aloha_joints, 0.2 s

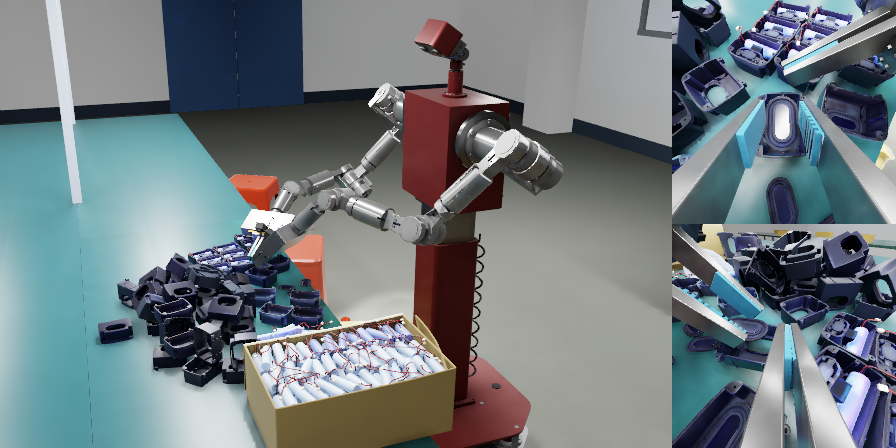R joints 127 -73 50 60 -94 31 -58, 537 -153 63, 60 69 -41, 76 -65 0, 0. L joints -125 -113 150 -58 -9 51 -15, 519 -104 66, 44 -54 -71, -78 -63 0, 29. Camera 943 1681 840, -32 -88 -34, -94 34 0
[-2.179, -1.979, 2.621, -1.012, -0.156, 0.894, -0.254, 0.40, 2.217, -1.273, 0.877, 1.052, -1.639, 0.537, -1.021, 0.00]

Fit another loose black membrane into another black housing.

[-2.189, -1.985, 2.613, -0.985, -0.166, 0.877, -0.244, 0.26, 2.228, -1.285, 0.873, 1.036, -1.640, 0.537, -1.029, 0.00]
